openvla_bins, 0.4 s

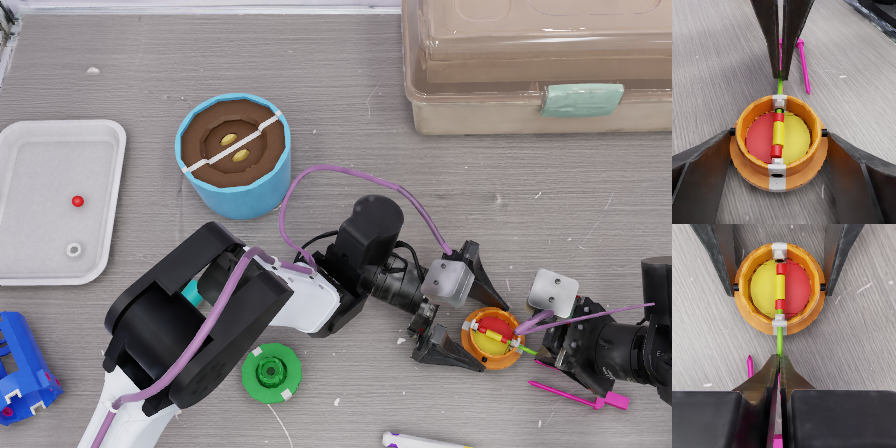R 242 150 822, -62 1 78, 43 -83 35, 3. L 182 131 851, 91 41 -12, -42 83 -37, 76. Camera 856, -4 -42 -90

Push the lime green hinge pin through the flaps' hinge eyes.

122 125 129 128 129 131 0 128 128 128 128 128 128 180
